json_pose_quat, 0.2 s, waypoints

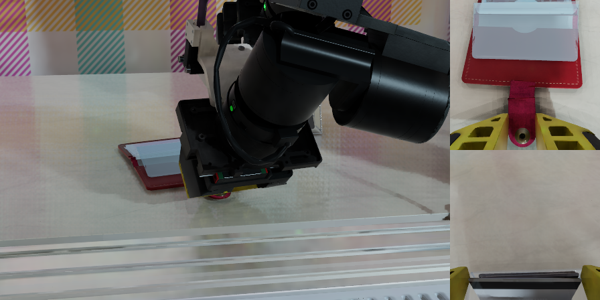R 366 -99 87, 85 -1 -53, -2 -100 -1, 84. L 115 -1 15, 69 19 -70, 25 -97 -1, 19. Camera -373 65 197, 94 -14 -30, -14 -99 0
{"right": {"position": [0.366, -0.099, 0.087], "rotation": [0.000, -0.874, 0.014, -0.485], "gripper": 0.084}, "left": {"position": [0.115, -0.001, 0.015], "rotation": [0.056, -0.915, -0.115, -0.382], "gripper": 0.019}}

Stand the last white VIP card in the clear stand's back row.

{"right": {"position": [0.364, -0.102, 0.075], "rotation": [-0.009, -0.877, 0.013, -0.480], "gripper": 0.080}, "left": {"position": [0.113, -0.002, 0.012], "rotation": [0.053, -0.919, -0.117, -0.374], "gripper": 0.000}}
